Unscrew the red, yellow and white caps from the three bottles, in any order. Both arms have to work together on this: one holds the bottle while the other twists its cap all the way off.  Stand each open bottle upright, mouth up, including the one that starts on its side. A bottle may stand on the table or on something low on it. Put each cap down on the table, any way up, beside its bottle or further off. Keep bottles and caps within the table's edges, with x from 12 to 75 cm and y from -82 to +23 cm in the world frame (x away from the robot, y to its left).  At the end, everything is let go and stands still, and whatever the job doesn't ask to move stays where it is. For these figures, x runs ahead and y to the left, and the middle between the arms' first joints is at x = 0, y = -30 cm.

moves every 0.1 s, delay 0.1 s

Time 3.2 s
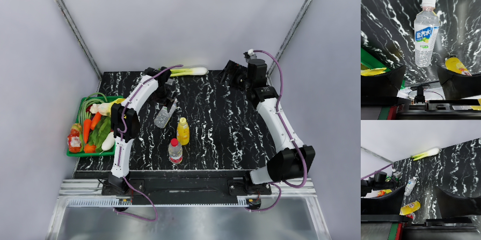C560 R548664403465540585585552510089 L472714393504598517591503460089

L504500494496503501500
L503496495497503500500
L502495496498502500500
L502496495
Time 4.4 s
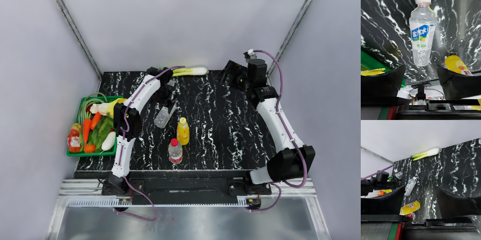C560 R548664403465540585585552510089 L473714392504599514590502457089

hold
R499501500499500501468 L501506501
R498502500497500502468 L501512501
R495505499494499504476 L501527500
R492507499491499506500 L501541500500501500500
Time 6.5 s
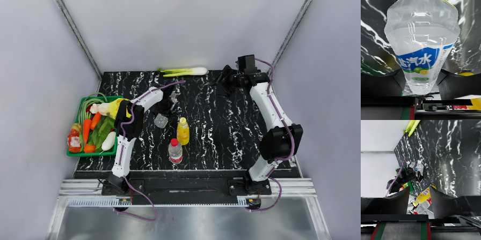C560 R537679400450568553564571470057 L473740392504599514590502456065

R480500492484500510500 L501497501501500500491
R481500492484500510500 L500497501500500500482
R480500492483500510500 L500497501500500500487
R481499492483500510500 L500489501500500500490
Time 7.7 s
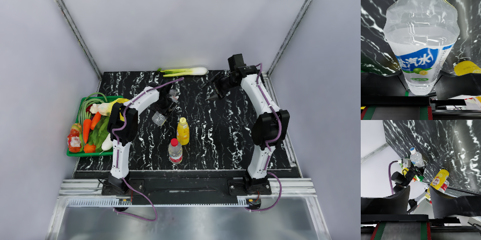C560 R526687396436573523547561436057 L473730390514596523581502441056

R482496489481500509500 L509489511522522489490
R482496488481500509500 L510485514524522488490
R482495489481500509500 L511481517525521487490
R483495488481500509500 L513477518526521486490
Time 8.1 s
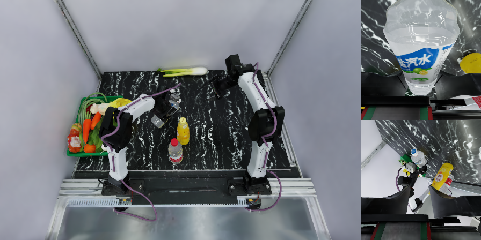C560 R523688395432572514543554428057 L474731388525592531569505428056

R483495489480501509500 L514476517526521486490
R482495490480501509500 L514475515526521487490
R482495489480501509500 L513474514527520487490
R478498490481501509500 L513471513527519488490
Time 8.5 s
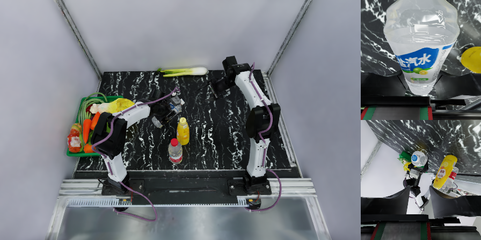C560 R519690393427569503538543418057 L477730387542581540552514416056

R476500490483501508500 L512470512526518488490
R478499491486501507500 L510471514522514490490
R480500492490500506500 L508474513519511491490
R483502494493500505500 L507477512515508493490
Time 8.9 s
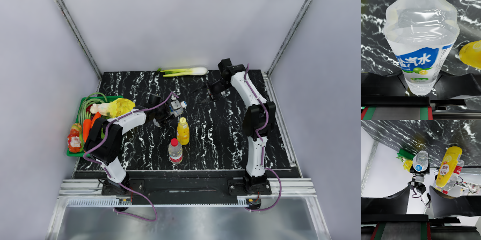C560 R514691392424565496535535413057 L480726388554571546541525412056

R485504495494500504500 L505480509513506493490
R485506495495500503500 L503480508511505494490
R485505495496499503500 L503481508511505494490
R488503495496499502500 L502481508509504495490
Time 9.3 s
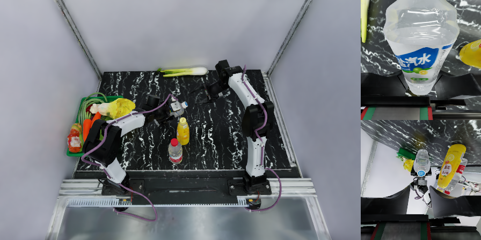C560 R512693392424565496534534412057 L481725388558566547536530412056

R489502495496499502500 L501482508509503495490
R489503495496500502500 L500483507509503495490
R490504495496500502500 L499484506508502495490
R491503494496499502500 L499484507507502495490
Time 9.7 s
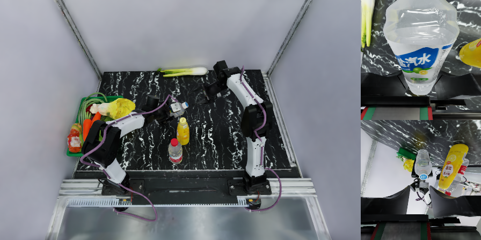C560 R510694392424564496533534412057 L481724387561564547534533412056

R493500494497499502500 L500484508506501496490
R495498495497499502500 L500485508505500496490
R495498495497499502500 L499485507505500496490
R495499494497499502500 L499486507505500496490
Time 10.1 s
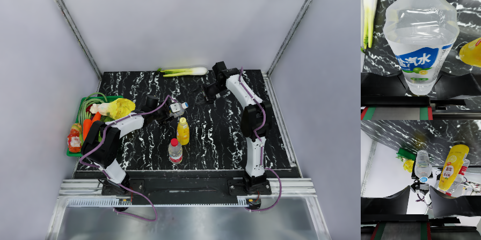C560 R509694392423564496533534412057 L481723388562562548534534412056

R495498494497499502500 L500490505504500497490
R496499495497499501500 L501496502
R498499497 L501502499
L500505498
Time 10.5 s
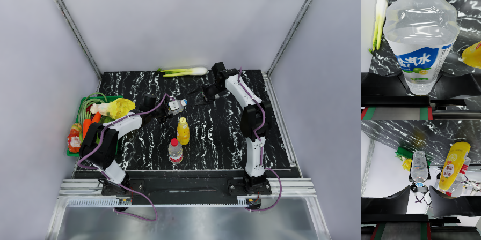C560 R508694390423563494534533412057 L481719390564558551535537414056

L500504498
L500503499
L500503499
L500503499
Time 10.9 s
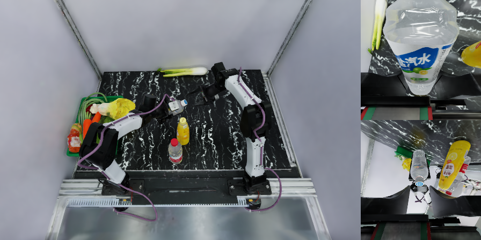C560 R508694390423563493534532411057 L481719390564558551535537414056

L500503499
R501499502 L500503499
R500499502 L500502499
R500499502 L500502500
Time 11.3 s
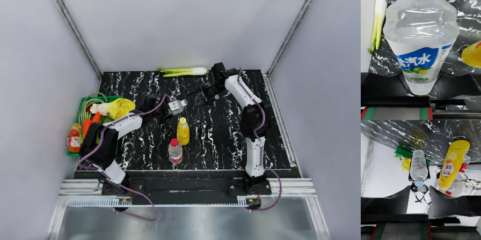C560 R508695390423563492534530411057 L481720390564558551535537414056

R500498502 L500502500
R500497502 L500502500
R500497502 L500502500
R501498501 L500502500
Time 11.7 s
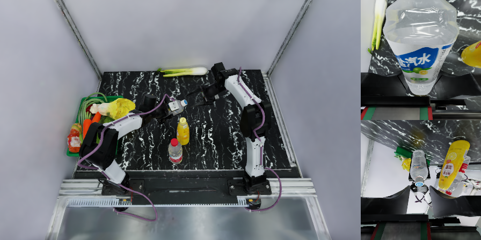C560 R508694390423563493534531411057 L481720390564558551535537414056

R501500501
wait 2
R498498498
R495496496
R491497495501501500500
R486497493
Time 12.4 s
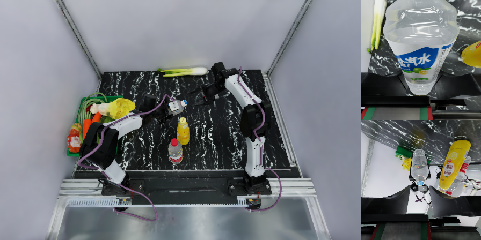C560 R508694390423563493533531411057 L481720390564558550535536414056

R482501493
R481505493
R485504495
R488504497503502499500
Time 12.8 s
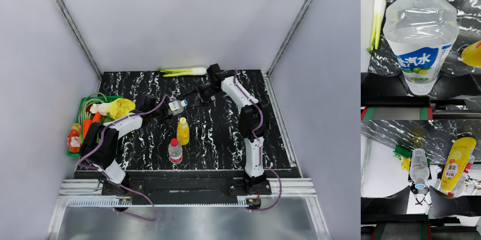C560 R502696388422562491534530411057 L481720390564559550535536414056

R494501498504502499500
R497499499504502499500
R499496498504501499500
R500494498504501499500
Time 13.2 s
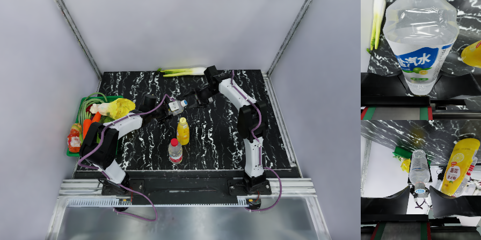C560 R500698389422562492533530411057 L481720389564559550535536414056

R500494497503501499482
R500494496503501499482
R500494496503501499487
R500494497
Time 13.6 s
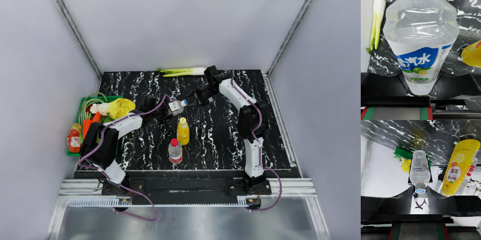C560 R500698388423563493533531411039 L481720389564559550535536414056

R500496499
hold
R500503501
R500504500499500500477
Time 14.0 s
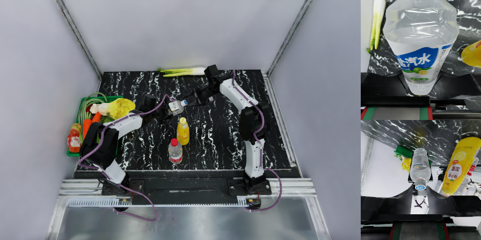C560 R500696388423563495532533411039 L481720389564559550535536414056

R500503500499500500477
R500503500499500500483
R500502500499500500488
R500501501499500500488
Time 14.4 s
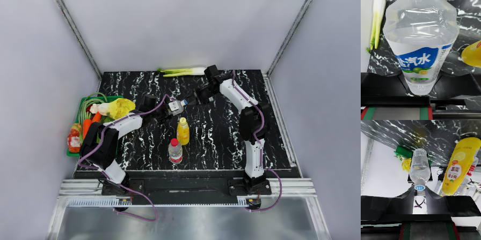C560 R500696388423563495532533411029 L481720389563559550535536414056

R500502501499500500488
R500501500508492501490
R500501501517485501490
R500501501534472502490
R500501501547461502490
R500501501558453503490
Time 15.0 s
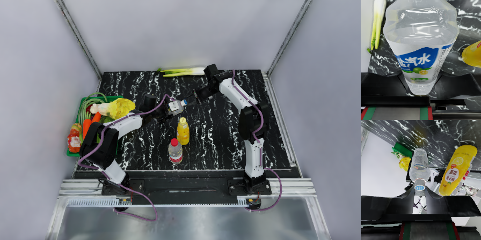C560 R500696388423563495546550426029 L481720390563559551535537414056

R500501500563448503490
R500502500565447503490 L501501498
R500501500566446503490 L501501498
R500501500567445503490 L500502497
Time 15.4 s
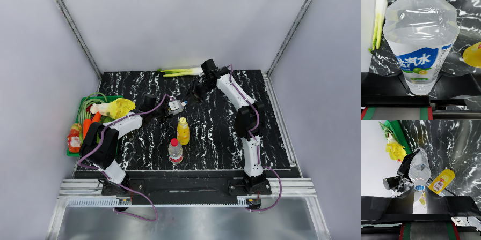C560 R500695388424564496564576490029 L481720390563558551535537414056

R500500501567445503490 L500502498
R500500501567444504490 L500502498
R499500501566444504490 L500502498
R499497501568444504490
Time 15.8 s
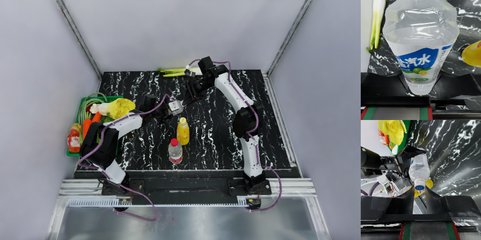C560 R501696388424565495549562561029 L480721389562561550535535413056

R498493500569443504490 L503495502
R498492499570444504490 L503494502
R498492500570444504490 L502494503
R498492500558453504490 L501495503
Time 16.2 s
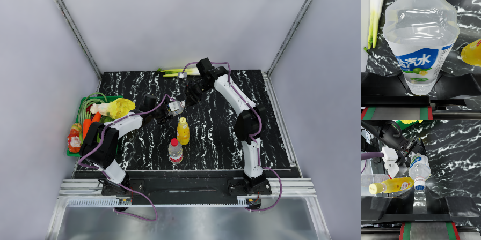C560 R501696388424565497505511599029 L481721389563560549534535413056

R499491501546462503490 L500496503
R502490501533472502490 L499497502
R505490500525478502490 L498499501
R509488499518483501490 L497501499
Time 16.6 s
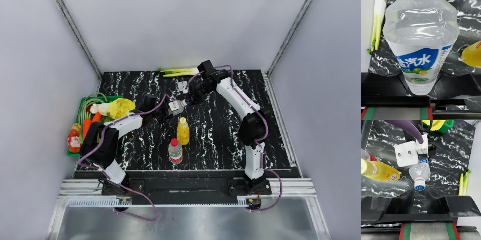C560 R502694388423564498475474593029 L482720390564558550534537414056

R514486498514487501490 L497502498
R514484496509491501490 L497502497
R516482496505494502490 L497502498
R512484497503497502490 L498501498
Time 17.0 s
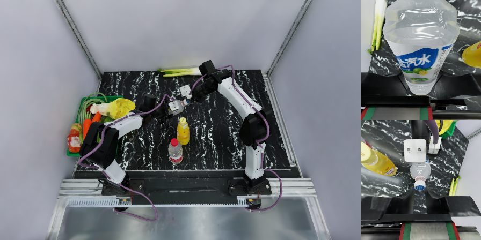C560 R505694388424565497466465588029 L481720390564558551535537414056

R506484497502497503490 L498501498
R502483497503497503490 L498502498
R500483497503497504490 L498503498
R500482498503498504490 L499503497
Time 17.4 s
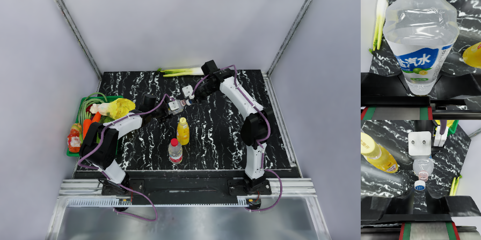C560 R506694388425566496465466588029 L481719390564558551535538414056

R500482499503498504490 L499503498
R500483499503498504490 L500503498
R500486499502499503490
R500493499
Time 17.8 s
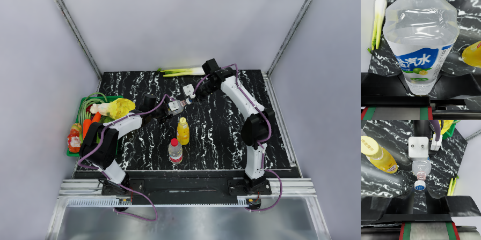C560 R506690388423564497465463586029 L481720390563559551535537414056

hold
R499503500
R500504500
R500504501
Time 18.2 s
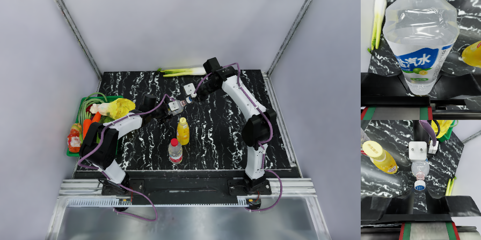C560 R506688387423563496465462586029 L481720390563559551535537414055

R500504501
R500504501
R500504501
R500504501
R500504501
R500504501
R500504501
R500504501
R500504501
R500504501
R500503501
R500503501
R502507501499501497490 L498499505500498499490
R504511502499502495490 L496499510500497498490
R511522503497506489490 L492497524501493494490
R518531503496510482490 L489495538502489490490
R517528502495509484490 L491495536503490491490
R519532500494510482490 L496489544505491488490
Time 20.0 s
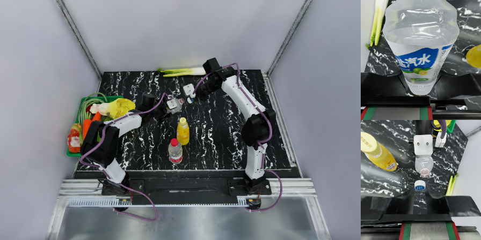C560 R509692389428570500467465588029 L477723394561558555544533416055

R519534498493510481490 L502481549508491485490
R518532497494509482490 L503478551509492484490
R520536495493510479490 L509479553509493480490
R523538495493511478490 L519479551510495477490
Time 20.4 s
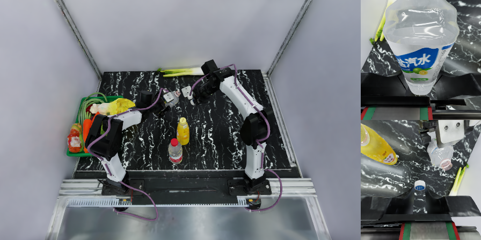C560 R513699390438579503469472591029 L476723405560550562555530422055

R521533495494510480490 L522478544509497479490
R521534495494510480490 L531478537509501479490
R520533495494510479490 L539476531510503479490
R519533495495510480490 L543475528510505479490
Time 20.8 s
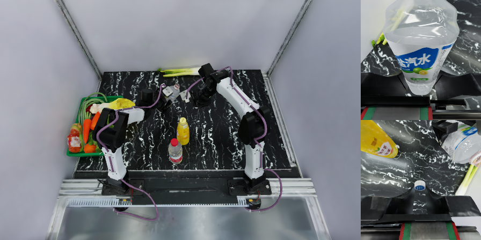C560 R518707391452588504473480594029 L482723415565537566563522426055

R521535493494511479490 L548478526510506478490
R524534493495511478490 L553479522509507476490
R523528494496511480490 L548477519510507478490
R526530493495511477490 L547476521510506476490
